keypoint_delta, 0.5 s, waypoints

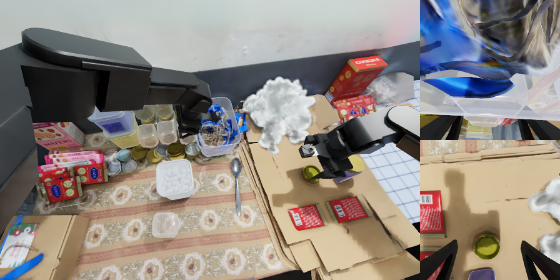R 295 513 215, -27 96 -2, -16 -2 99, 79. L -100 544 363, -43 90 -4, 17 4 -98, 62. Base. Camera 629, 0 86 50, 100 0 0

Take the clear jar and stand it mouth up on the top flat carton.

R459487498378429490389424500 L507422502497500507498498495
